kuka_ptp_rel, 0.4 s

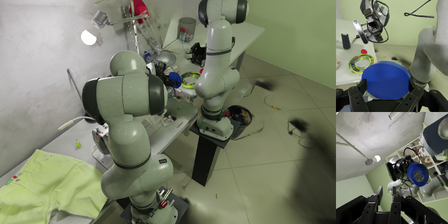R joints -22 11 -49 -141 45 44 -45, 229 -404 359, 25 93 27, -43 36 -83, 26. L joints -35 -1 -16 -133 -81 123 109, 220 -242 296, -45 -77 -45, -89 38 23, 86. Camera -279 510 1064, 39 -53 -75, -81 -58 0

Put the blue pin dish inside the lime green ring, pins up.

R: PTP_REL {A1 -0.03, A2 -0.56, A3 0.10, A4 -0.02, A5 -0.21, A6 0.49, A7 0.57}
R: GRIP(26.2)
L: PTP_REL {A1 -1.48, A2 3.25, A3 -1.50, A4 3.47, A5 -10.57, A6 4.24, A7 -3.79}
L: GRIP(46.3)
